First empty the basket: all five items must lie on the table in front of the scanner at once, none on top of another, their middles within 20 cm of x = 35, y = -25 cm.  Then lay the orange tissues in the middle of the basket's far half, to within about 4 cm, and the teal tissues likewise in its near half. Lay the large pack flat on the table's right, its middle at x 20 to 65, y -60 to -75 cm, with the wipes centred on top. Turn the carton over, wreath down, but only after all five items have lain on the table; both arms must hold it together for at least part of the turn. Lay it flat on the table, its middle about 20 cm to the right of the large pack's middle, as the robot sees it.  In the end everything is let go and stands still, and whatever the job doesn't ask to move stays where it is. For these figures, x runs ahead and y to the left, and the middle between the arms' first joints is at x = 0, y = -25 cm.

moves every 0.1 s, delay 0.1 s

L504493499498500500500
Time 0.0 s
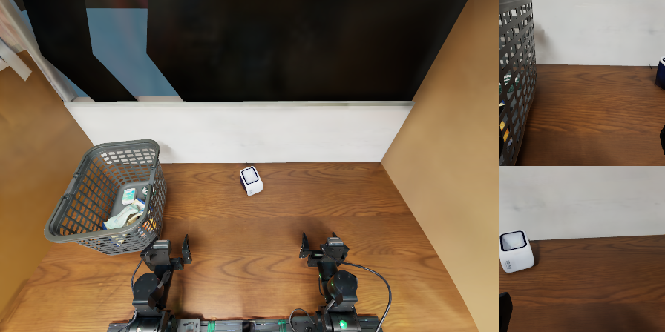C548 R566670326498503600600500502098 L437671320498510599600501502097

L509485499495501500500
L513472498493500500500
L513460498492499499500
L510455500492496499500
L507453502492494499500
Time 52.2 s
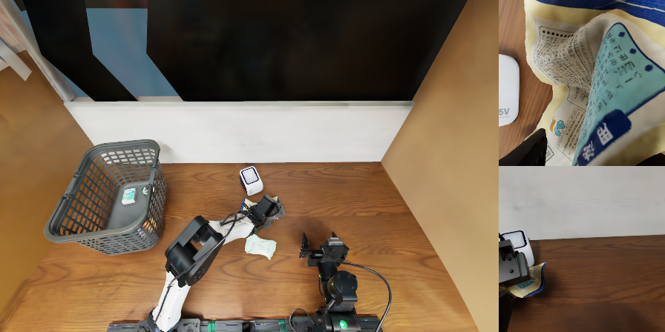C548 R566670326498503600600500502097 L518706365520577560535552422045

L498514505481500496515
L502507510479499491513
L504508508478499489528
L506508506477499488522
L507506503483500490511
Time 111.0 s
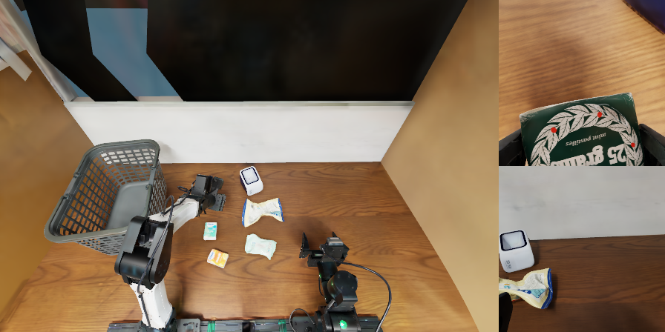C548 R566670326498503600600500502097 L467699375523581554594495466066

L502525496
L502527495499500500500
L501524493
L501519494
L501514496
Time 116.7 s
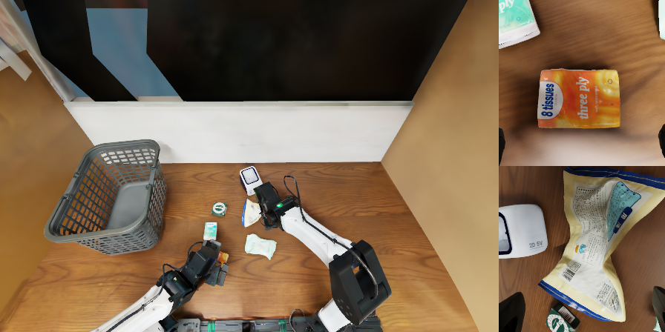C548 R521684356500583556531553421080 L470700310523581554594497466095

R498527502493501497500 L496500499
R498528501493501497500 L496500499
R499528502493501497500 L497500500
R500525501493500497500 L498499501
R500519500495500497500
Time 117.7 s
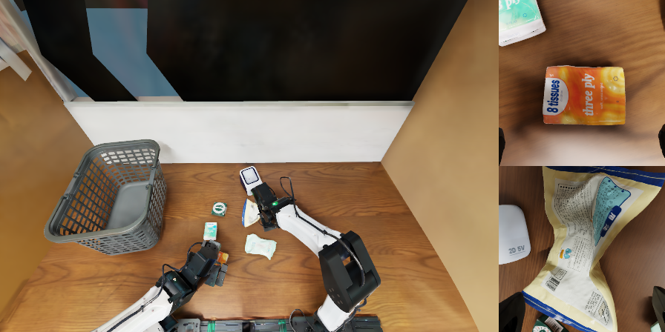C548 R521691356502586551531547418080 L469700310521582554594498467095

hold
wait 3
R501506504500501500500 L502504502
R501512508499502500500 L503508505
R500521514499503500500 L504514508
R501526518500504500500 L502523507
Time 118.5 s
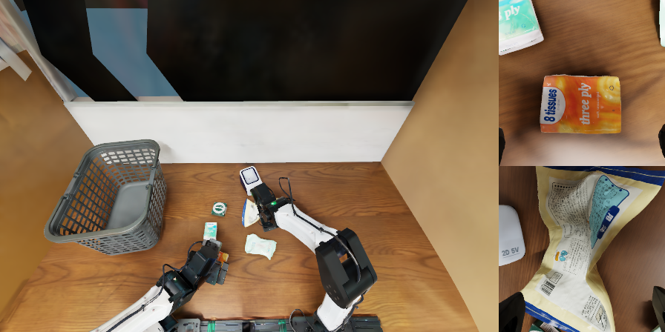C548 R520695357503587549531545417080 L471700312523579556594497467095

R503529520500504500500 L500527508
R506530520500503500500 L500528510497501501500
R506529520 L501526508497501501500
R505527519 L502522506497502500500
R504518513 L500515501497502500500
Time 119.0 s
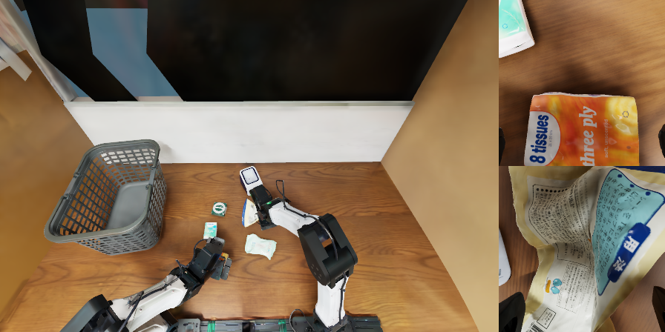C548 R521708365505587548528545415080 L472710317521580556594498467095

R503513510 L499513501
R502510511 L501511502
R502510510 L500512501
R502510507 L500510500
R502508504500499500495 L499507500499500500495
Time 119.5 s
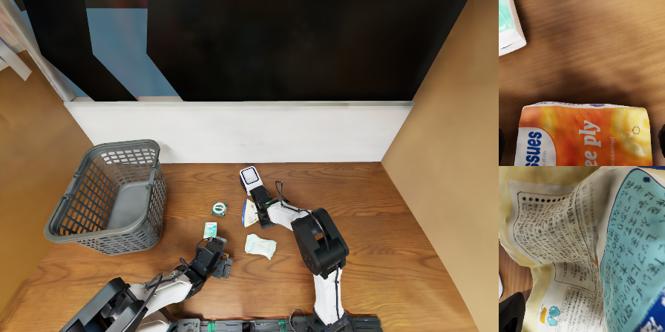C548 R521712369505587549527546416080 L472713319521581555594498467095

R503508502499499500495 L499506499499500500495
R503508500499499500490 L499504498499501500490
R503507500499499500490 L499504498498501499490
R503506500499499500490 L499504498498501499490
R503505499499499500490 L499504498499501499490
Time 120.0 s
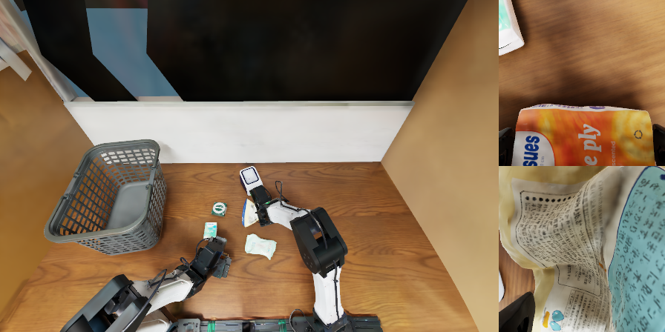C548 R521713369505587550528546416064 L472713319521581555594498467080

R503505499499499500490 L500504498499501500490
R502504498499500500490 L499503498499500500490
R501503497499500500490 L499502499499500500490
R501502498499500500490 L500502499499500500490
R501502497499500500490 L500502499499500500495
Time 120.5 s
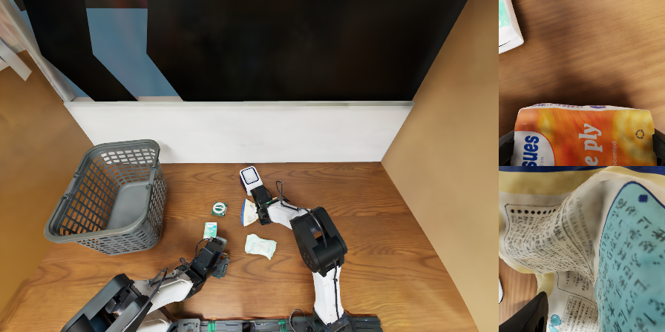C548 R521714370505587549528546416047 L472714319521581554594498467070

R501502497499500500490 L500502499499500500495
R501502497499500500490 L500501499499500500495
R501502498499500500490 L500501499499500500505
R501502498499500500495
R501502498499500500495
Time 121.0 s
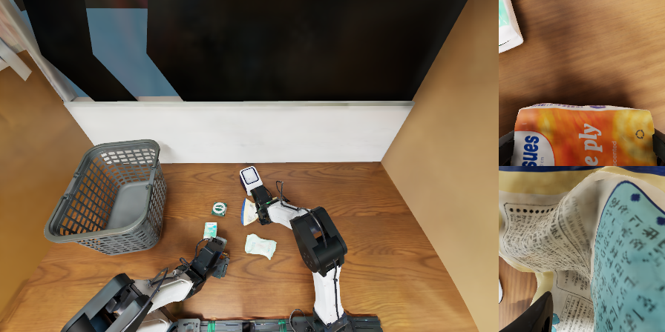C548 R521714370505587549528546416043 L472714319521581554594498467070

R501497498499500500495 L500496499
R501493498499500500505 L500491499
R501485498 L501483500
R501478499 L501477502
R500478499 L504479506504500498500
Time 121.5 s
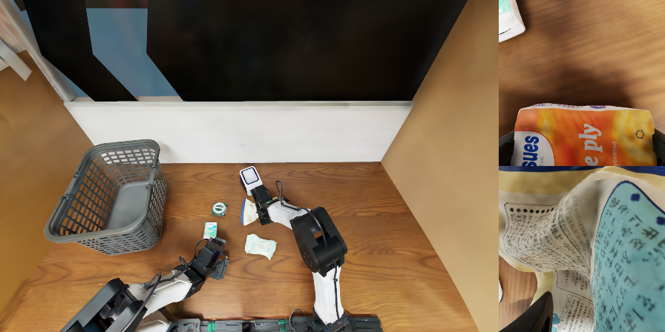C548 R521713369505588548528545415043 L470713315519585549594498466070

R499480501 L507479512506500497500
R498481504503500501500 L508482513506499497500
R498481504503500501500 L507482513506499497500
R498481504503500501500 L507483512506499497500
R498481504503500501500 L507483512506500497500
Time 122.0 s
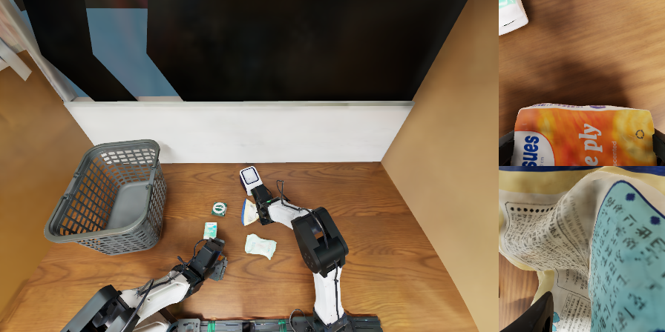C548 R522712368506588546528543414042 L471712316520584550594498466070

R498482505504500501500 L506486510505500498500
R497484507504500501500 L503492506503500499500
R497486508504500501500 L501497502
R497487508504500501500
R497488507504500501505
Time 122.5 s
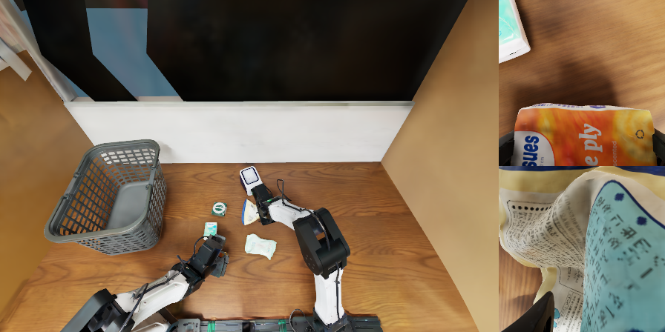C548 R522711367506589546529542414041 L472709318522582553594497466070

R498490506504500501500
R498493505
R499497503
hold
hold
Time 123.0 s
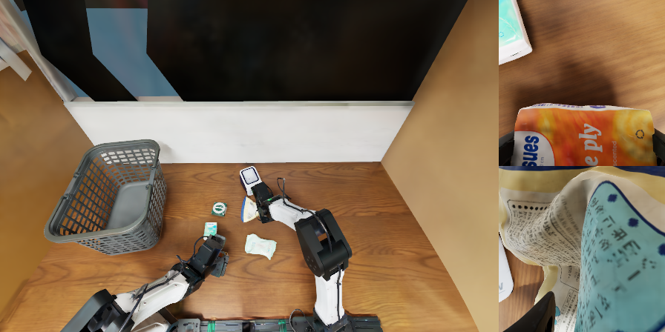C548 R521708369505588548528545415040 L472708318522582554594497466070

hold
hold
hold
R504500499500501499500 L497493504500499500500
R507500497499502499500 L494486508500498501500
R511499496499503499500 L491474514501497501500
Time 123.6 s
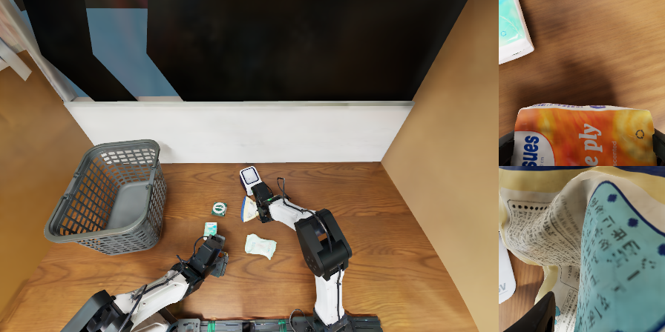C548 R522708369505587549528546416040 L471707318520582553594498467070

R516498494499504499500 L489466518502496500500
R521499491498506499500 L488462520503496500500
R525503487497507498500 L488462520502496500500
R527507483496507497500 L488463519501497500500
R528510482495508497500 L488463519501497500500
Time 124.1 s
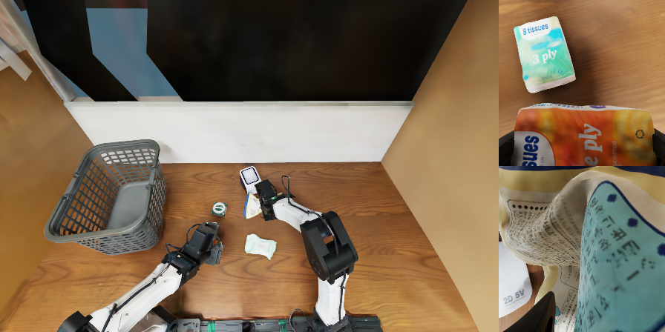C548 R526704370507585551524548416040 L465693326514582556597501475070

R528509482495508497500 L488463518502497499500
R528507483496508498500 L488463518502498499500
R528507482496508498500 L488463517501498499500
R527507482496508498500 L488463517501498500500
R527508482496508497500 L489464517501498500500
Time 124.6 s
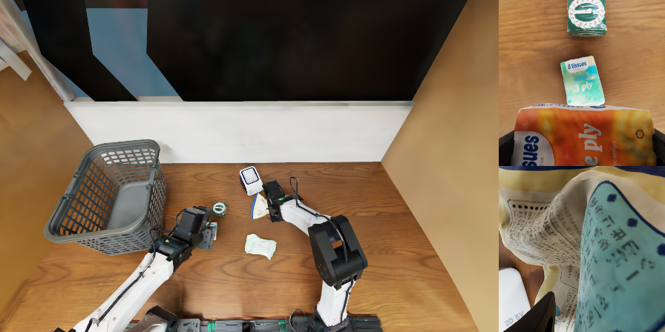C548 R535702367513585551519548414040 L459676333509580559598503481070

R527509481495508497505 L488467517500497500500
R527509481495508498500 L487468517499497500500
R527509482496508498500 L486468517499497499500
R527508482496508498500 L486468517500498499500
R527509481495508498500 L486468517500498499500
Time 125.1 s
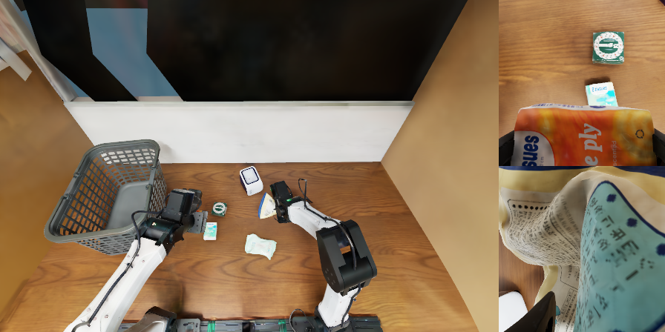C548 R543700365518585550513548413039 L452661339504580561599505488070

R527509481495508498500 L486469517500498500500
R526509481495508497500 L485470518499498500500
R526510481495508497500 L483471518499497499500
R526510481495508498500 L482472519500497499500
R526509480495508498500 L480473518500498499500
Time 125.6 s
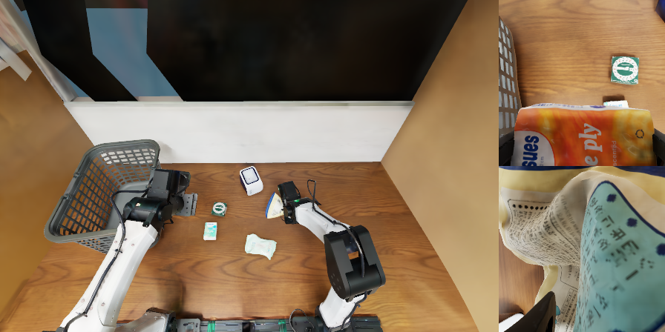C548 R552698362523585548507548412039 L445646346499579562600506494070

R526509480495508498500 L478475518500498499500
R525510480496508498500 L474479518499498498500
R525510480496508498500 L472483518499498498500
R525511480495508498500 L469488518499498497500
R525510481495508498500 L468491517499499497500
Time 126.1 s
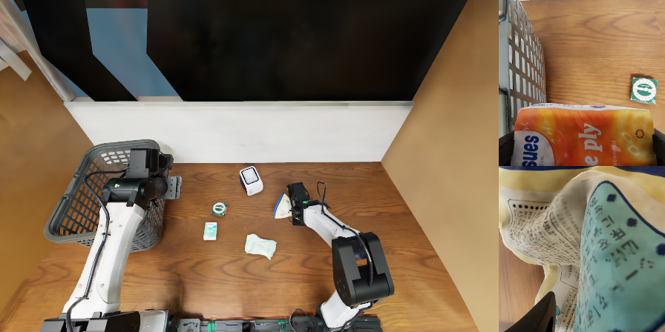C548 R560696360528584546500548412039 L432635352494577563600507502070

R525510480495508498500 L467496516499499497500
R525511479495508498500 L467499517499499496500
R525511479495508498500 L466502517499499496500
R524511479495508498500 L466504517499500495500
R524512479494508498500 L466506516499500495500
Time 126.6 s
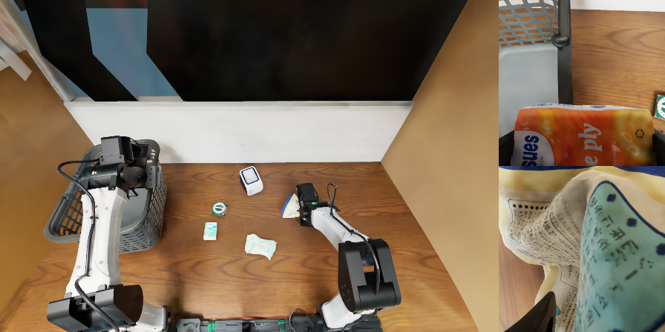C548 R569695357533583544494549413039 L416632358490577563599505509070

R524512479494507498500 L466508517499500495500
R524512480494507498500 L466511517499500495500
R523512479494507498500 L466514518499500495500
R523512479494507498500 L468520519499500495500
R523512479494507498500 L469523520499500495500
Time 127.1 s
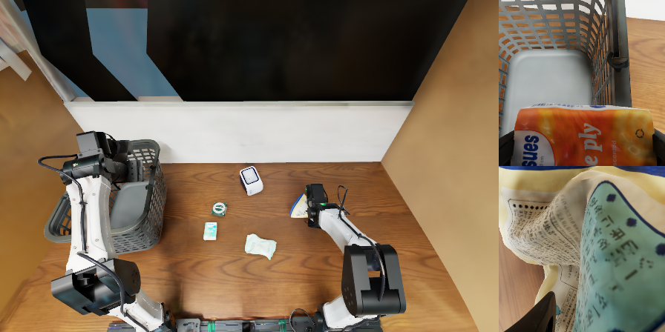C548 R577693355538583541486549414039 L400635363489578562599502514070

R523513479494507497500 L472527522499499496500
R522513478494507497500 L474530523499499496500
R522514478494506498500 L478533522499499496500
R523513479494506498500 L479536522499499496500
R523513480495506498500 L481539521498498496500
